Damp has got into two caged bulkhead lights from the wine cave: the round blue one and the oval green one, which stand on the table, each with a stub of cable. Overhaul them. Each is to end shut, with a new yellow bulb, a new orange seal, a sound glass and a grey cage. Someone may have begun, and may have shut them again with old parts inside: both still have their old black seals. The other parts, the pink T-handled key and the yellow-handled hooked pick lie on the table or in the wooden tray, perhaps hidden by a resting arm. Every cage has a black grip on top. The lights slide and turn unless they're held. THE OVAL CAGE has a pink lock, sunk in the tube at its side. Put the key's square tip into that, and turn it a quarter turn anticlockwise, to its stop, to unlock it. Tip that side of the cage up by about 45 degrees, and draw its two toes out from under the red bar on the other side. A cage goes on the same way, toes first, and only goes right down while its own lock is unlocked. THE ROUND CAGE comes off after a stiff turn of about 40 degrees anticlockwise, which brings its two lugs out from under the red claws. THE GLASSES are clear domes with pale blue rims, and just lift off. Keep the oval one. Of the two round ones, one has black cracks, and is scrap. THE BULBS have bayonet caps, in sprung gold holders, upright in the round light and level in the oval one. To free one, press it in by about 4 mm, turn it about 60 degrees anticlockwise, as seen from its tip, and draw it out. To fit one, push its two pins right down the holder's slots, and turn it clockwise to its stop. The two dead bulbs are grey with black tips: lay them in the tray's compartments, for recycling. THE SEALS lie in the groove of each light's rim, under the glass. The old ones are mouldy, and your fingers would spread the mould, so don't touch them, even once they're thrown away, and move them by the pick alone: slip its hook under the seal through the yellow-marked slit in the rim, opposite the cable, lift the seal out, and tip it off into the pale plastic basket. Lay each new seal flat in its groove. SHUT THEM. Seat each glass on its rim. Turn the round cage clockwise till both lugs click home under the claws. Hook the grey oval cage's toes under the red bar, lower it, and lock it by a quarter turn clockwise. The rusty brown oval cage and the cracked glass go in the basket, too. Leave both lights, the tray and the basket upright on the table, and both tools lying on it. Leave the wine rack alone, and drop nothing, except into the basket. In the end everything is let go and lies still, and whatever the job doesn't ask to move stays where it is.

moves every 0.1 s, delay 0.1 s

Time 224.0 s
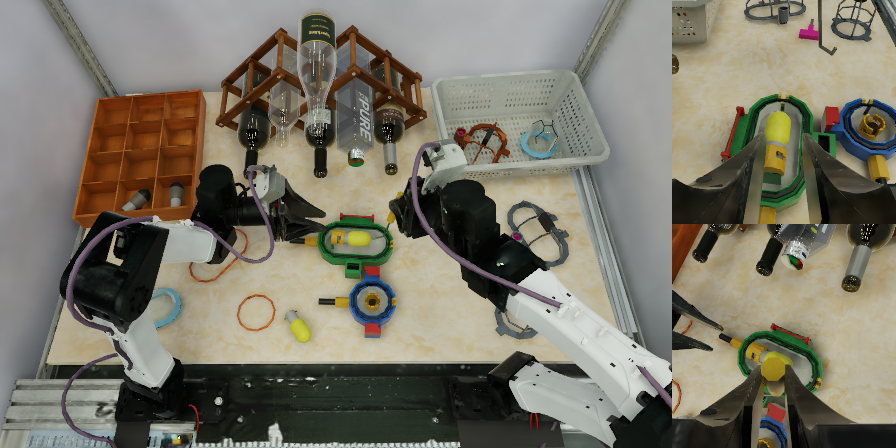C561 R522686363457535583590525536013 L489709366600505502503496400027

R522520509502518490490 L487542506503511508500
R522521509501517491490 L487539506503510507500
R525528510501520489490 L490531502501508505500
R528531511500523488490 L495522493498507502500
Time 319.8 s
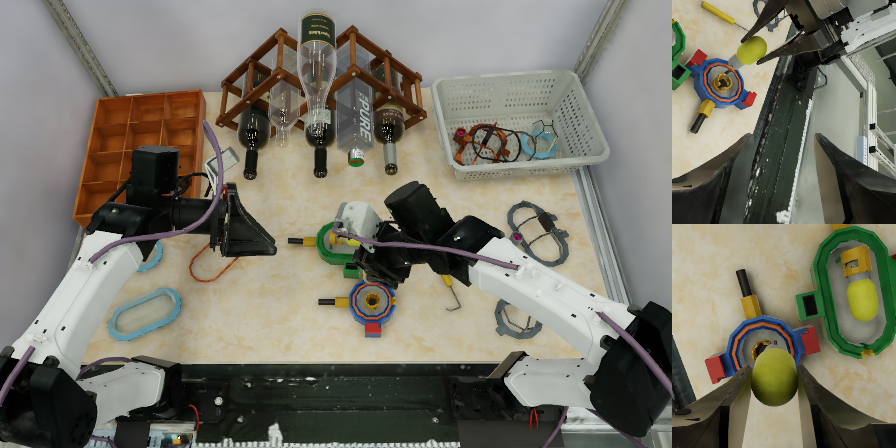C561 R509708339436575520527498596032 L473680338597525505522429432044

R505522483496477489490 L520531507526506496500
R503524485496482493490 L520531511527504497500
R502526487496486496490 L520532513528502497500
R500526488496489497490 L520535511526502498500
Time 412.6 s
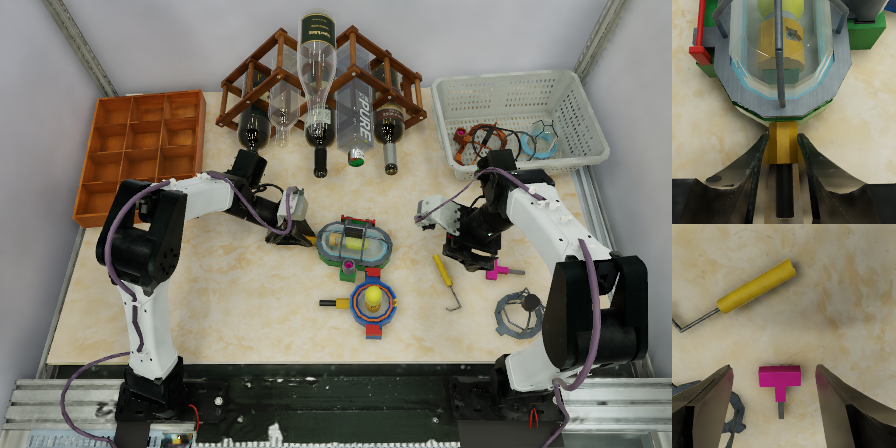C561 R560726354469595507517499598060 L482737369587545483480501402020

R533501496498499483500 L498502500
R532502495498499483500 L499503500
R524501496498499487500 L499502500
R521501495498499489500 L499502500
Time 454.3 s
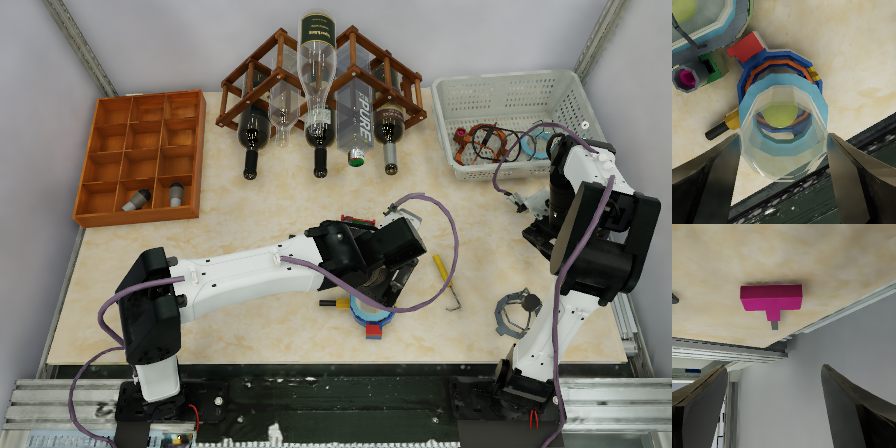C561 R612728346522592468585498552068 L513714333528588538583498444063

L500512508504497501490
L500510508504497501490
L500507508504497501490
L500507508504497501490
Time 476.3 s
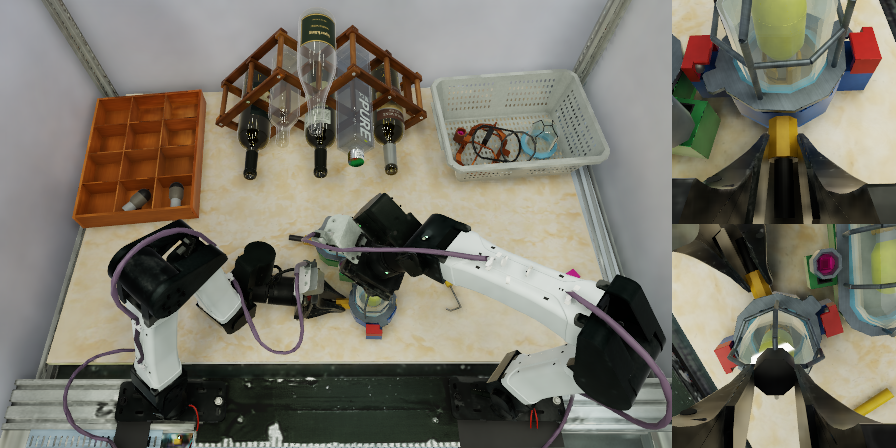C561 R509714335455587519540501592028 L499738333597522496496501400020

R504503504499534500490 L498505501498499502490
R504503504498535501490 L498505501498499502490
R505502505498537501490 L499505501499498502490
R506502505499537501490 L499505500499499502490
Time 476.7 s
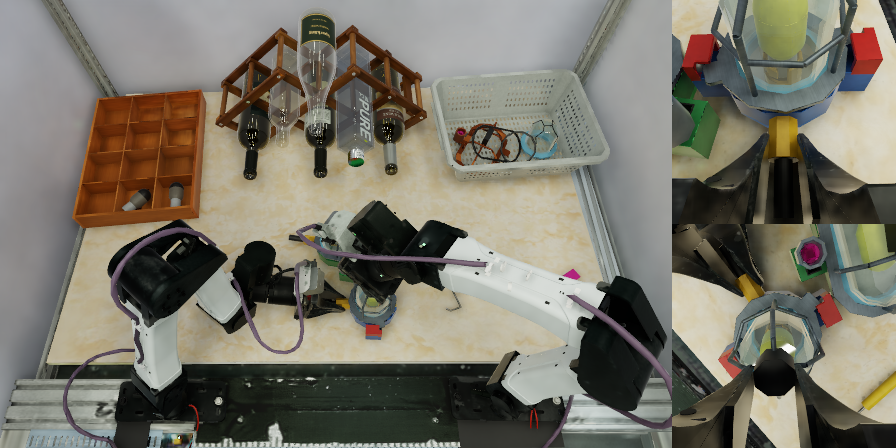C561 R509714335460588528557500582028 L499738333597522496496500400020

R505502505499529501490 L499505500499499502490
R504502504500522501490 L498505501499498502490
R504502504500515500490 L499505501499498502490
R503502503500512500490 L499505500499498502490
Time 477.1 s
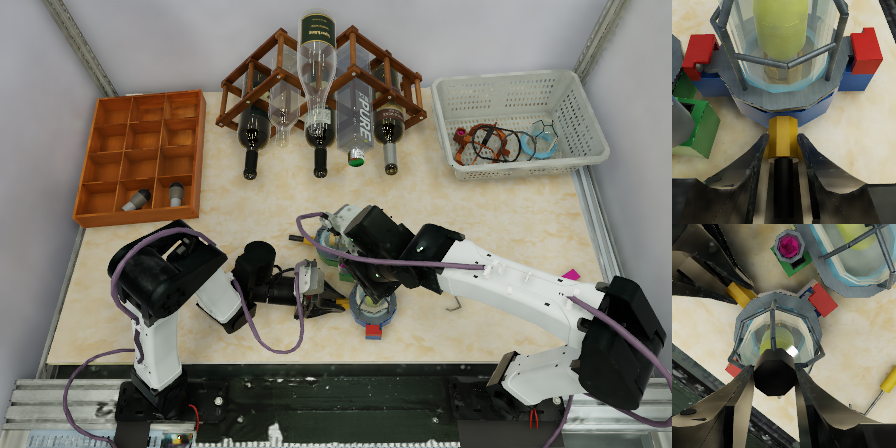C561 R510714335466588534572501570028 L499738333597522496496500400020

R503502503500510500490 L499505501499498502490
R503502503500509500490 L498505501499498502490
R503502502500508500490 L498505501499498502490
R502502502500506500490 L499505500499498502490
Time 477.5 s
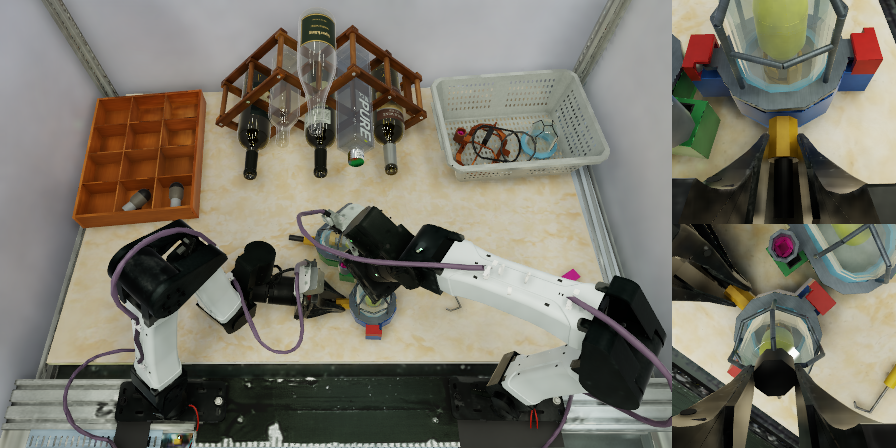C561 R510714335467587536575501566028 L499738333597522496496500400020

R502502502500505500490 L499505501499498502490
R502502502500504500490 L498505501499498502490
R502502502500504500490 L498505501499498502490
R502500501500504500490 L499502500499499501525
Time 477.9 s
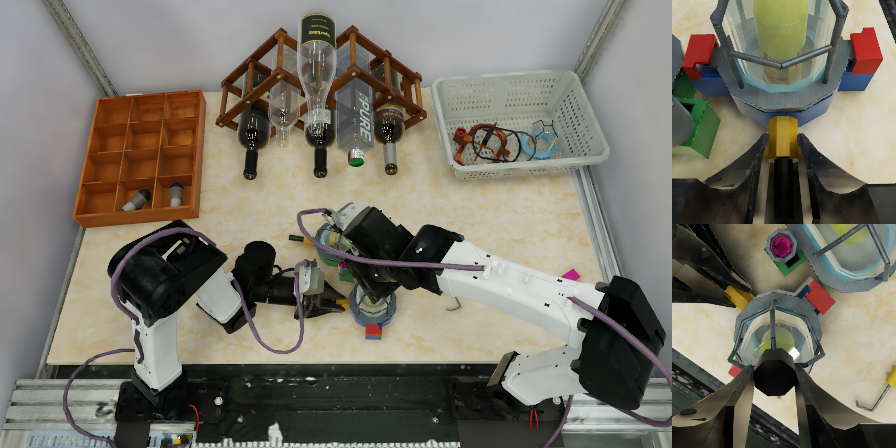C561 R510714335467587536576501565028 L499738333597522496496500400020

R501499501500503500490 L500499500500500500525
R501499501500503500523 L500500500500500500523
R502499501500501499523 L499500496
R502499501500501499522 L499500496
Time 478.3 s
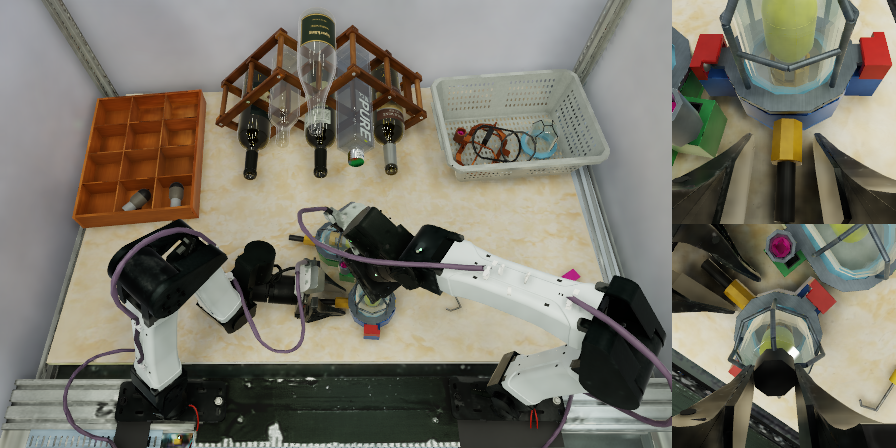C561 R510714335467587536577503563038 L499738334597522498498501400043

R503498501 L499500496
R503498501 L499500496
R503498501 L499500496
R503498501 L499500496
R502498501 L497488496
R502498501 L495476496
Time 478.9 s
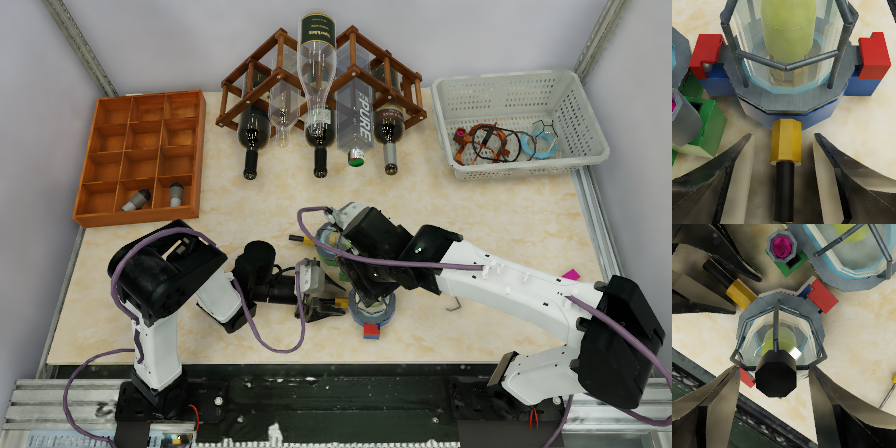C561 R510715335468587536578503563050 L499738334597523498498501400043

R502492501 L488464496
R501485501 L484452500502502497500
R499484501 L486458502503502496500
R501471498 L490459499502503497516
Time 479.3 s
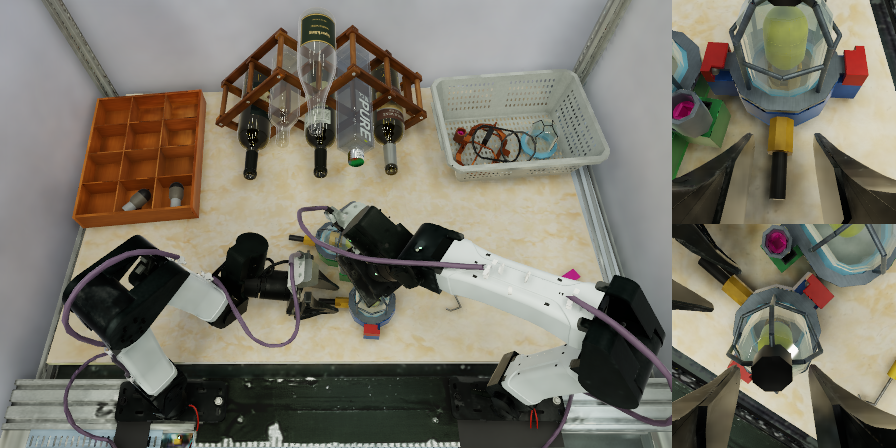C561 R510713335469588536578502562050 L495730334597525499499498400043

R505461494 L495459495501504498516
R505459494501499500511 L499464497502504497512
R504464494501499501511 L504466503505503495500
R505474493500499500508 L505478505505503495500
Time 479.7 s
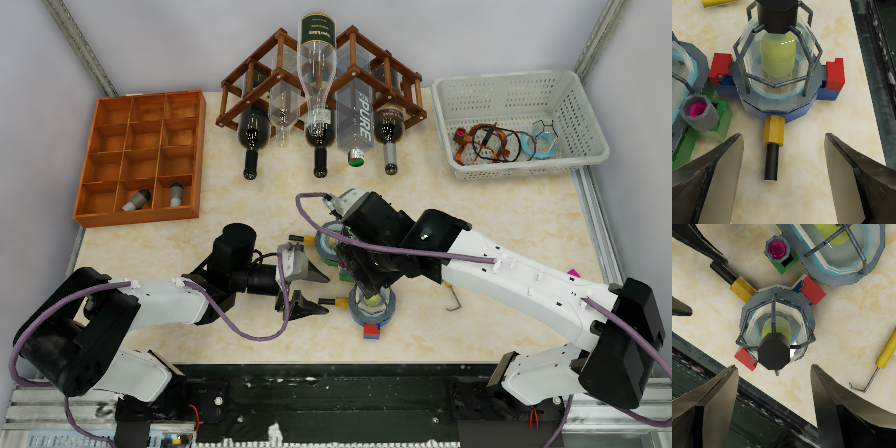C561 R510704336469587537578501562056 L491722332596526497499496400059

R506481493 L505485505504503496500
R504482494 L507482507506503494500
R502483495 L508480508508502493500
R501484496 L508480508508502493500
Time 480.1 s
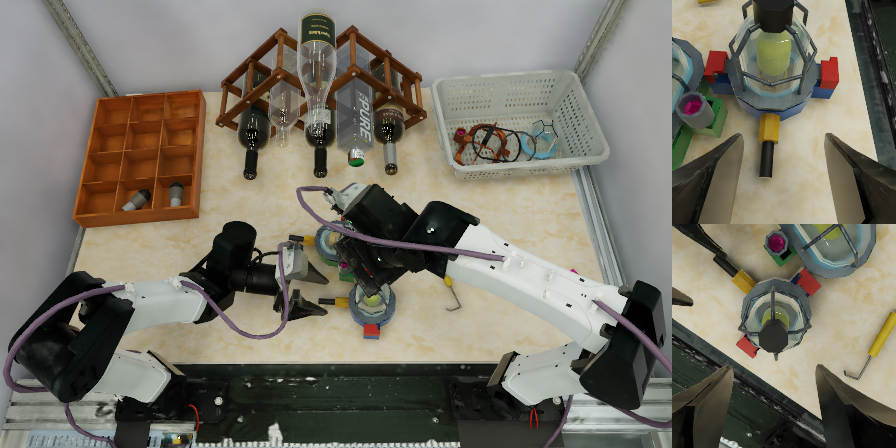C561 R511699335470588536578501563060 L491722332596527496498493400059

R500484497 L506485506507501495500
R500485497 L504488505505501496500
R500488497 L502493503503500497500
R499492498 L501496502
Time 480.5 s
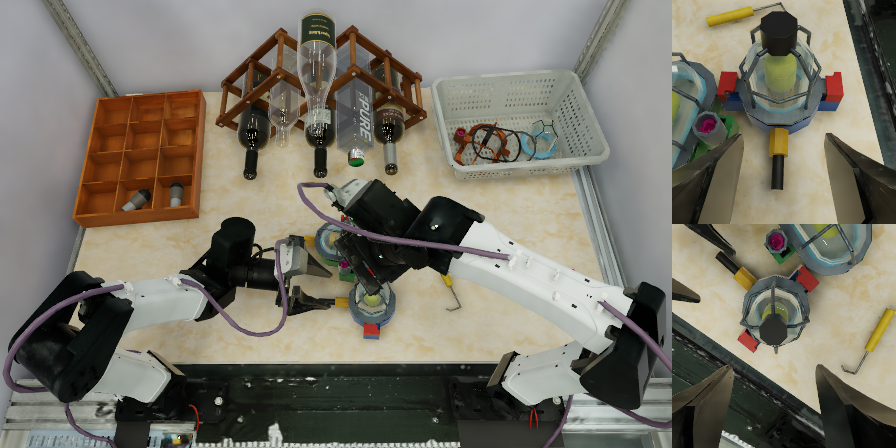C561 R512696335470588536578501563060 L493718333597523496496498400059

R499494498
R498494498
R498493498 L499503499
R498494499 L499503499
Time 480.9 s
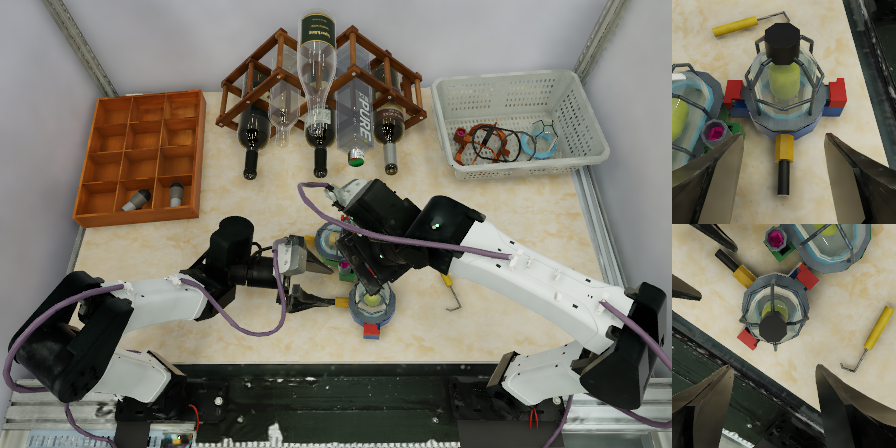C561 R512696334470588536578500563060 L493717334598521496496501400059

R499494499 L499503499
R500496500 L499503499
R500497500 L499503499
R500497500 L499503499
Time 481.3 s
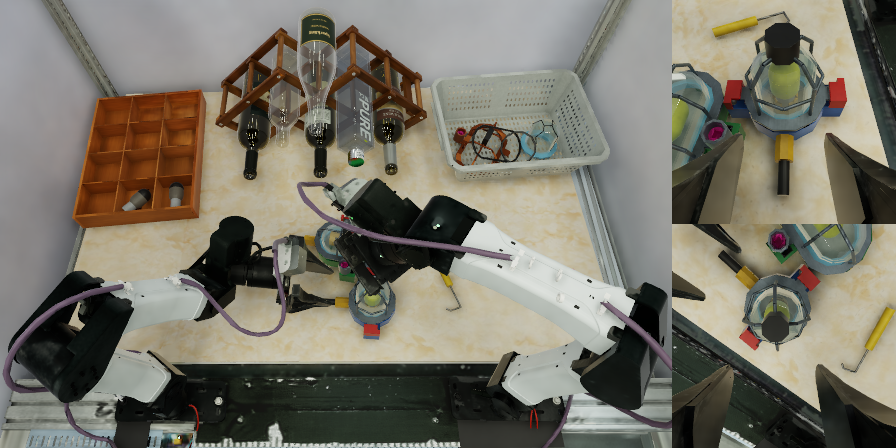C561 R512695334469588536578501563060 L493717334598521496496501400059

L499503499
L499503499
L499503499
L499503499
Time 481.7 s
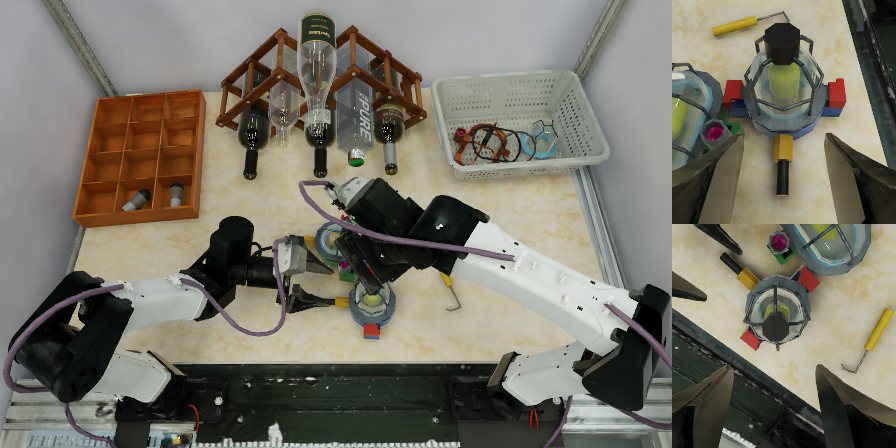C561 R512694334469588537578501563060 L493717334598522496496500400059

L499503499
L499503499
L499503499
L499502500
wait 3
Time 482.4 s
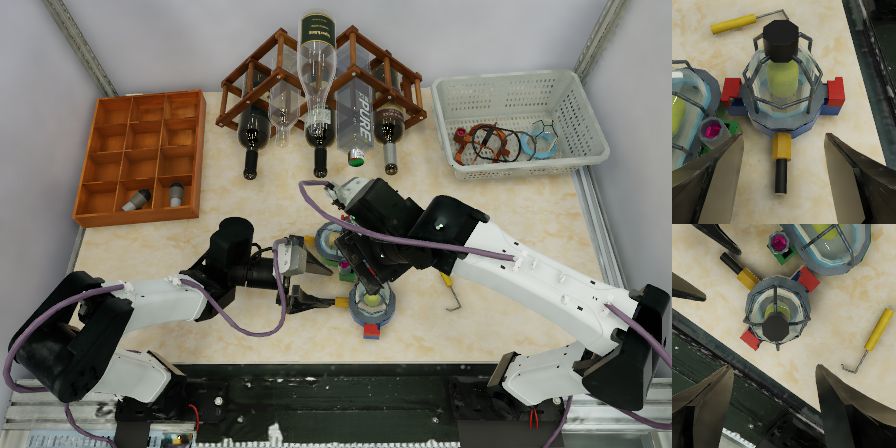C561 R512694334469588537578501563060 L493717333598522496496500400059

hold
hold
hold
hold
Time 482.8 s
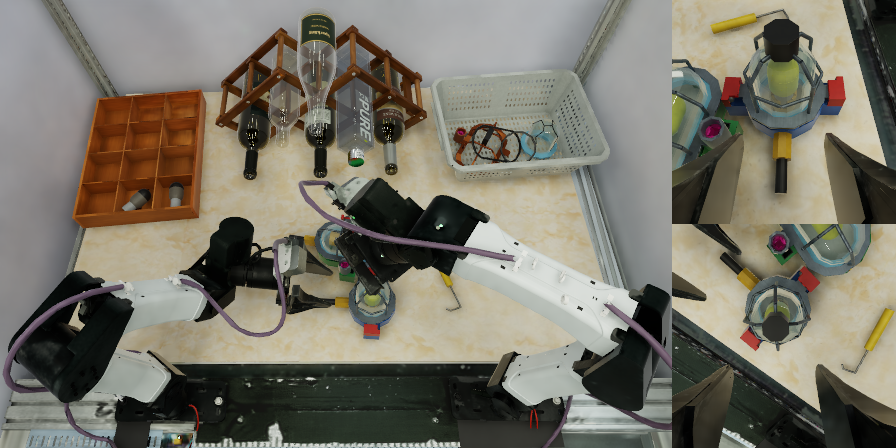C561 R512694334469588537578501563060 L493717334597522496496500400059

hold
hold
hold
hold
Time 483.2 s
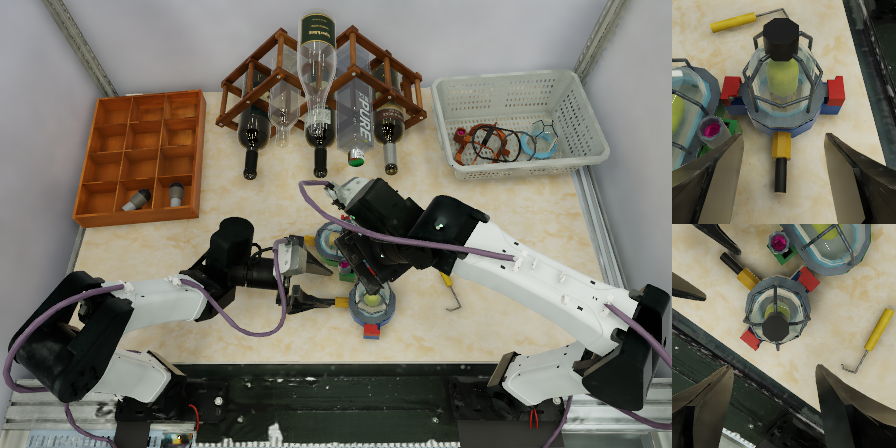C561 R512694334469588537578501563060 L493717333597522496496499400059

hold
hold
hold
hold
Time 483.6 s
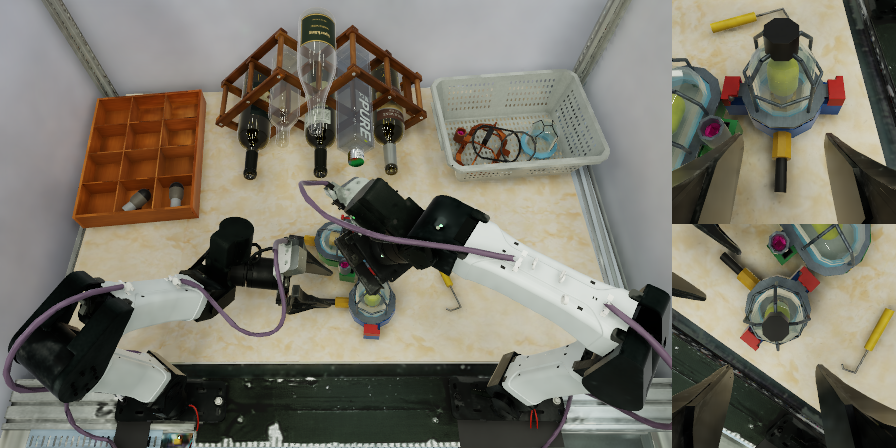C561 R512694334469588537578501563060 L493717334597522496496499400059

done
